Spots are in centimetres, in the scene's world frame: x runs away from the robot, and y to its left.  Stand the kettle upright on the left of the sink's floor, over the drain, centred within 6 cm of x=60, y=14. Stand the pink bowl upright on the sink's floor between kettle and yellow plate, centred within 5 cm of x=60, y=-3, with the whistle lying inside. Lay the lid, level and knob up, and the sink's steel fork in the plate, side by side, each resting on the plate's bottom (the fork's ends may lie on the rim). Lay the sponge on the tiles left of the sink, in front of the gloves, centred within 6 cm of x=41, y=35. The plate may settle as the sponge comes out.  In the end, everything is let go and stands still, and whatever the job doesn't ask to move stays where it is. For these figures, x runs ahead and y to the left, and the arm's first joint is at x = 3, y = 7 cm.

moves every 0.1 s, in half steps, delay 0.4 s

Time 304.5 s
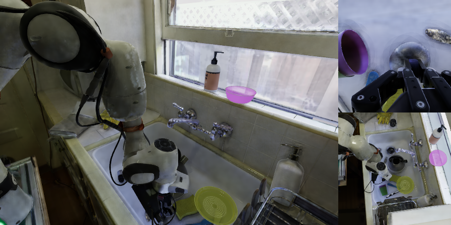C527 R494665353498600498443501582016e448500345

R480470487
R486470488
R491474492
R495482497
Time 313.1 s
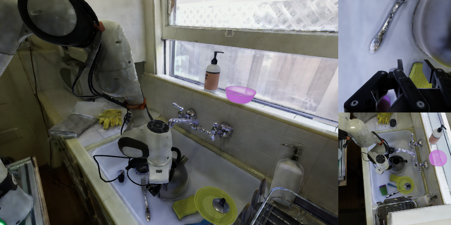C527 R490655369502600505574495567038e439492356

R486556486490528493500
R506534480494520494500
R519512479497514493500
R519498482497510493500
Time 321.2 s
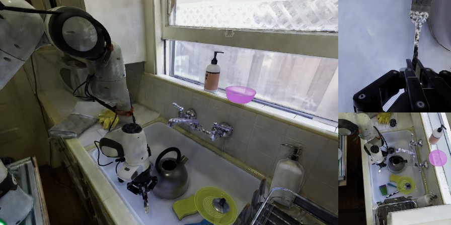C527 R473664370508599494597493523011e435499370

hold
hold
hold
hold
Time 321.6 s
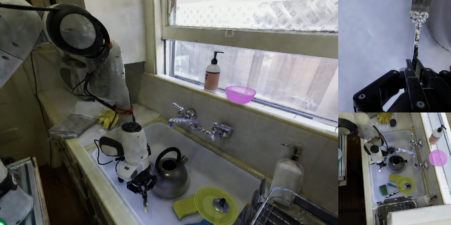C527 R473663370508600494597494523011e435498369

hold
R522480478500478500490
R542458456499458502490
R576440430499442502490
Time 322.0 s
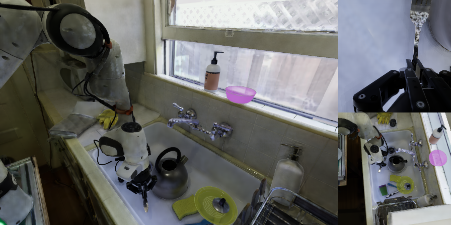C527 R473663370508600494597494524011e435498369

R599428414499436504490
R617434412499444504490
R626444416498452503490
R636466430498466503490
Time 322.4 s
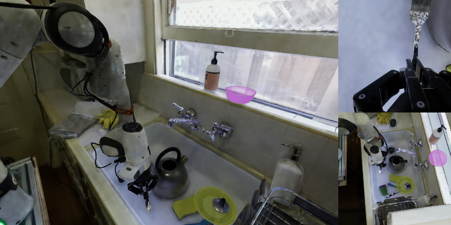C527 R476661368509599494593494535011e435497368

R644486443496474502490
R654506457494488501490
R662522464490496501490
R669540481486510500490
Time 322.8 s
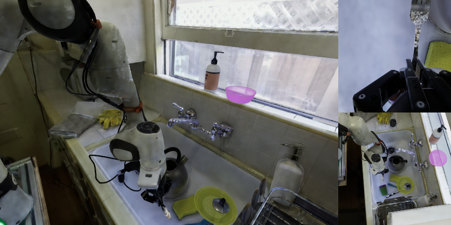C527 R493652354509600495581496559011e436491359

R671554497482522502490
R670566520477536502490
R668576536476544500490
R644592534477540499490
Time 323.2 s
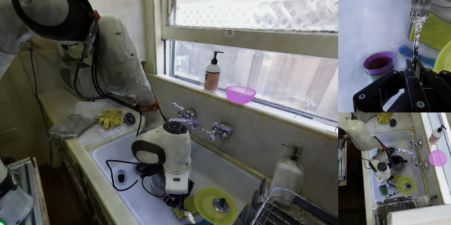C527 R513647347508600495577497563011e439494357

R617606523478532497490
R580606503482520498490
R551596489484512499490
R533578484488506499490
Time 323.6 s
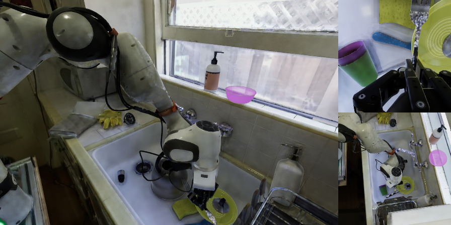C527 R534651351504599490587502549011e444508363

R524558485491504499490
R522542486493504500490
R518532488494504498490
R515526488494504498490
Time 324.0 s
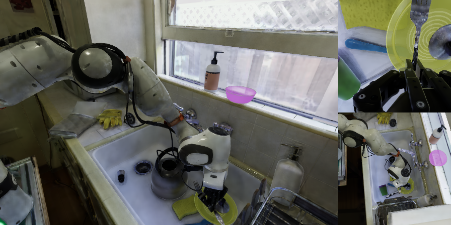C527 R544662354503599484591504540011e448525366

R511526488494504498490
R508524488494502498514
R508524488494502498514
R508522488494502498514
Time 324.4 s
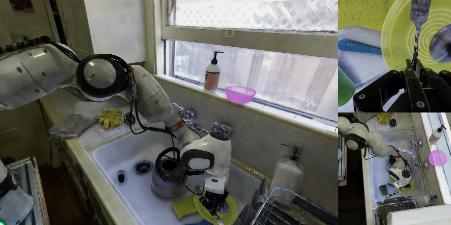C527 R545666354503599483591504540011e449531366

R508522488494502498506
R508522488494502498500
R508522488494502498500
R508520491496504499500
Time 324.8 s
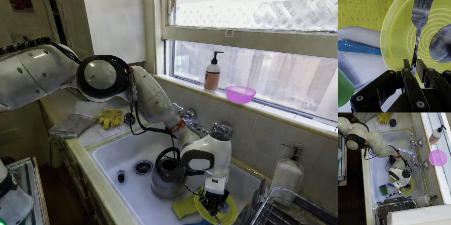C527 R545667354503599483592504540022e449531365

R506516494
R506510499
R502504504
R501498506
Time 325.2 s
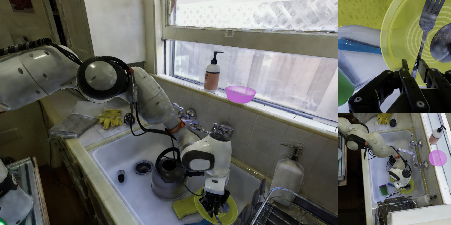C527 R546668353503598481592505540025e449532365

R498496506
R496496502
R494496501
R494496498
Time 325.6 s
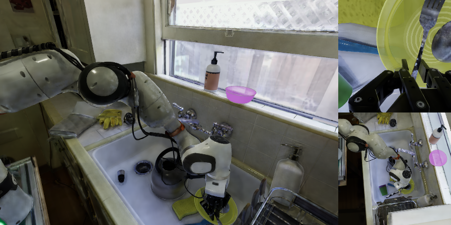C527 R547670352503598480592505539025e450535364

R496496499
R496496499
R496496499
R497496501
R497496501
R497496501
R497496501
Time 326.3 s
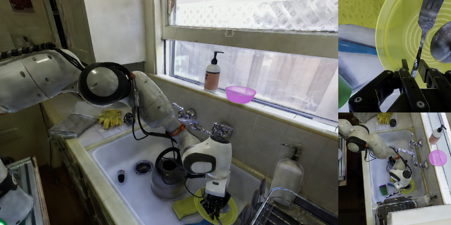C527 R547670352503598480592505538025e450535364

R496496499
R496498499
R496500499
R496500499
R497500498
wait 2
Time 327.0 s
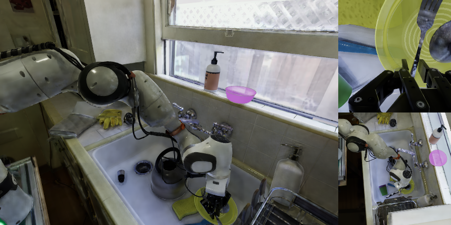C527 R547670353503598481592505538025e450535364

hold
hold
hold
R498466506498496499500
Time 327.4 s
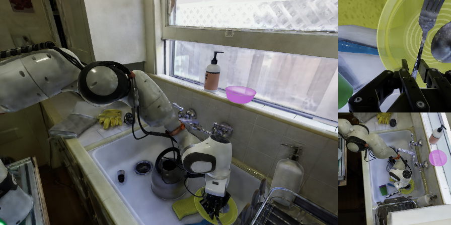C527 R546670352503598481592505538025e450534364

R497434512
R481398511501480496500
R464372507502464494500
R442362497501448491506
R421362488499438490506
R405370491499432490508
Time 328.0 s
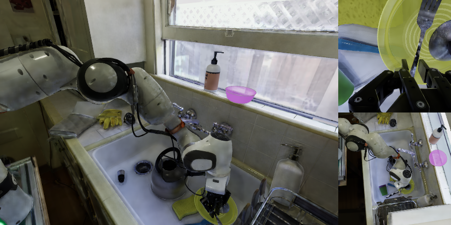C527 R547666353503598481592505539025e449530365

R395378495499428490500
R389386507501428488506
R388390516501428488500
R387396528499428487506
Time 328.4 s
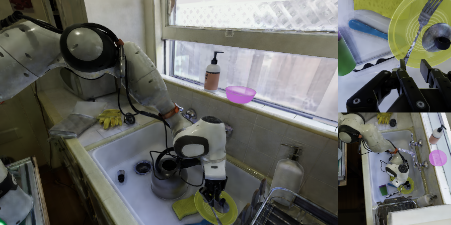C527 R543648354513598483579500561031e444511366

R387400535499428487500
R388406545498428484506
R388412548498430484500
R394422554498430484507
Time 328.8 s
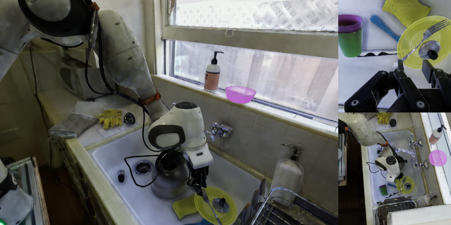C527 R529633357523597490552497586037e434490361

R400430556497430483500
R413444562497432483506
R423456568495432482500
R439474580495434482506
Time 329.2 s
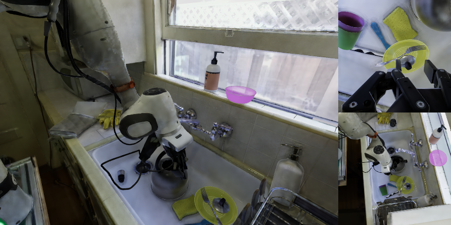C527 R512622367531595500516495599044e423476354

R452488586495434482500
R475502577494446484505
R492512562495456487500
R512512532495476489500
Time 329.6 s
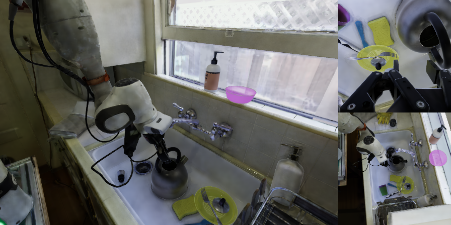C527 R496614380536593511477497597050e415468349

R523514513498488492500
R530512498499498494500
R533512493
R533510491
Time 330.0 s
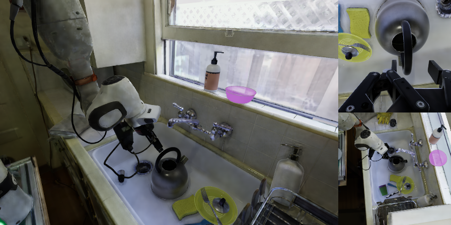C527 R487613394536591521450501586056e413467350

R534510492
R532510492
R529508493
R519506496
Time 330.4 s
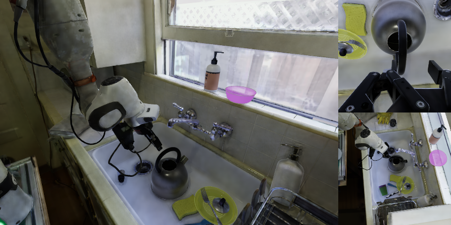C527 R487614396537590522446502584056e413468351

R510502499
hold
R497496501
R496496499
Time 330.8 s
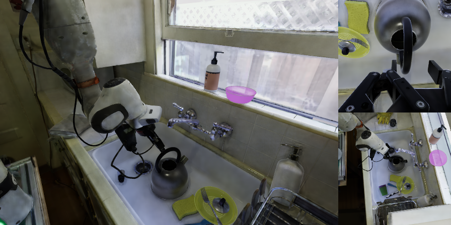C527 R490615394538590521447502585056e415469351

R496496499
R496496499
R496496499
R496496499
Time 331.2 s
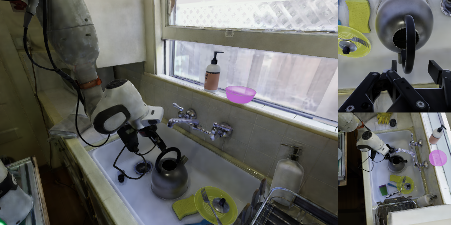C527 R491615395538590521447503585056e416470352

R496496499
R496496499
R496496499
R496496499
R496496499
R495498497
R495498497
R496500495
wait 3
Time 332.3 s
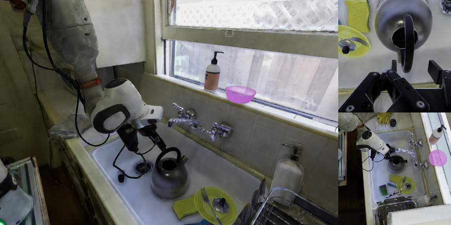C527 R491615395539590521447502585056e416470352

hold
hold
R513524509
R523546516500496500500
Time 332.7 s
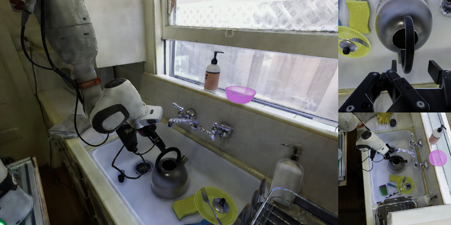C527 R491615394538590521447503585056e416470352

R532564521
R538576526
R540576527
R537572527
R534560525
R528548523
R524538521
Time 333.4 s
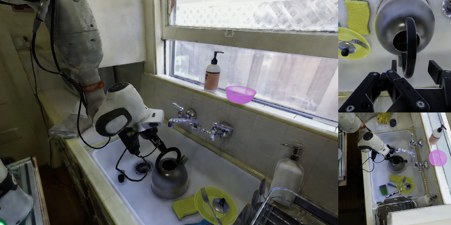C527 R492620395538590520447503585056e419473355

R520530521
R517524518503498499460
R513520516503498499460
R512518515504498501460
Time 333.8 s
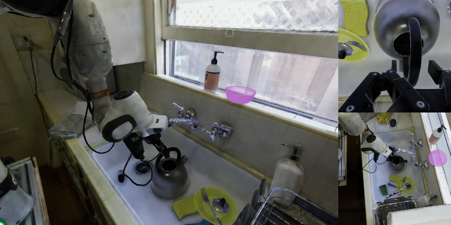C527 R495626396538590520446504584056e424478358

R510518514504498501460
R510518514504498501466
R509516511503498499476
R506516506503498499481
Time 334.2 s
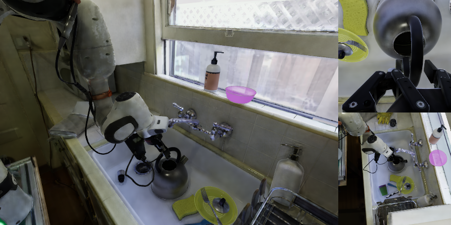C527 R496627397538590520446504584039e426480359

R504516505502498501481
R504516505502498501481
R502516504
R502516504
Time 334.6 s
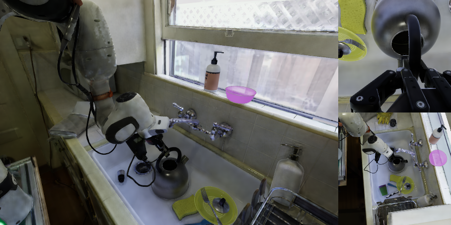C527 R497628398538590521446503584019e427480359

R501516503
R501516503
R496496499
R492476497
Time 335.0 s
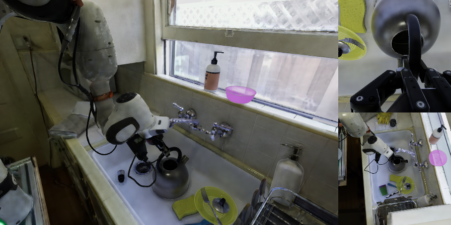C527 R497628398539590522445503584019e427481358

R491464496
R487452494
R487452494
R489452495
R488454497
R489454498
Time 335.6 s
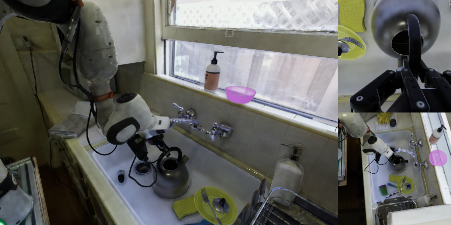C527 R498628398539590522445503583019e427481358

R489456498
R489456498
R493456500
R499458502
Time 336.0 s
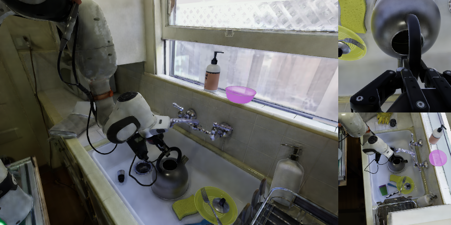C527 R497627398538590522445503583019e427480357

R504464505
R508474506
R507488504
R505500503
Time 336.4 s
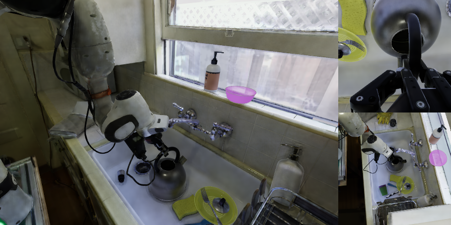C527 R495625397537591521445503583020e425478356

R503508502
R503510502
R503510502
R503510502
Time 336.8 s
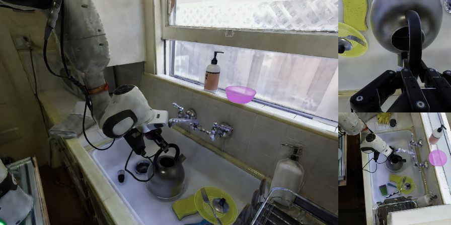C527 R496620397538590522445502583019e422475354

R505508503
R505508503
R507504504
R508502506
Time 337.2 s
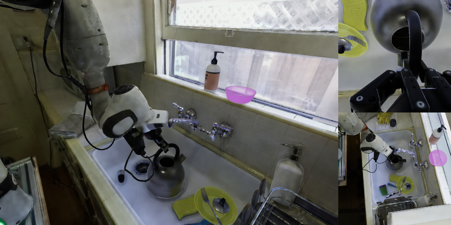C527 R495620397538590522445502584019e422475354

R508500506
R507498504
R505498503
hold
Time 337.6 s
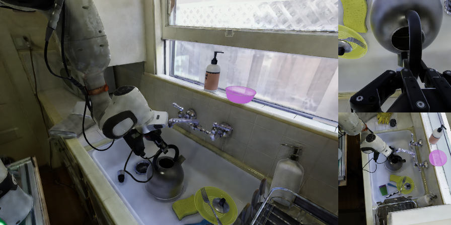C527 R495622397537590522445502584019e423475355

hold
hold
hold
hold
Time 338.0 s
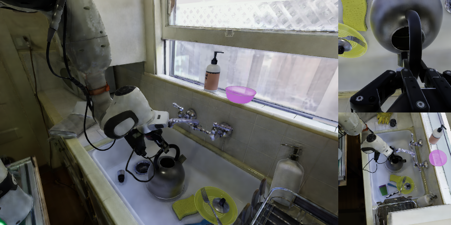C527 R496622398538590522445502584019e423476355

R479500524500490500490
R457500550500480500490
R435500579498470499490
R419500595498462499490
R409500603498458499490
R407500602497454498490
R412500595497454498490
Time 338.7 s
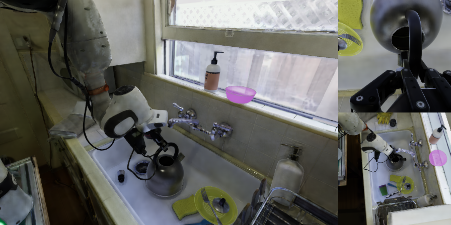C527 R494622402537590525441502581019e423476356

R416500593497454498490
R431512577497460498490
R449526562495466497490
R474536535495478497490
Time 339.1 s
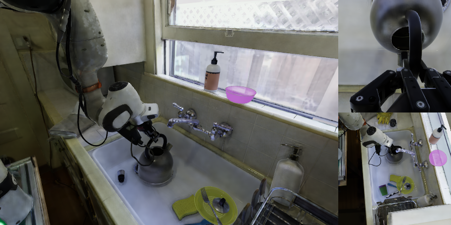C527 R481622419531590532427501568019e420476359

R490540518495486497490
R501536506498492496490
R507530500498494496490
R508522498496494495490
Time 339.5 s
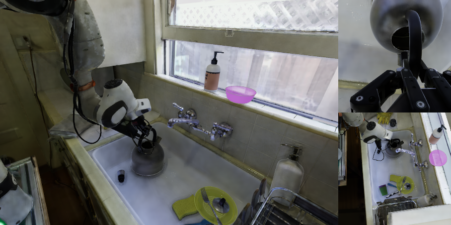C527 R469623431525590537416501555019e419477362

R506524494495494497490
R504524493494496498490
R504524491494496498490
R502524489494496498531
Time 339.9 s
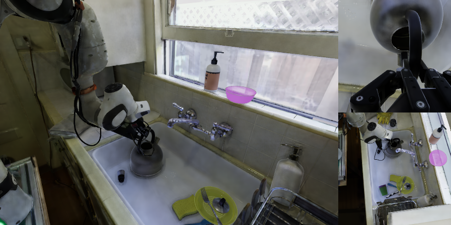C527 R468626433524589538415500552019e421480365

R502524489494496498531
R502524489493496500531
R501524488491496499522
R499524487493496500514
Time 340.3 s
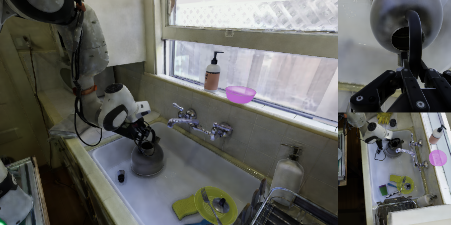C527 R469626433524589539415501552019e421481365

R495520489493498500500
R496512495
R498504496
hold
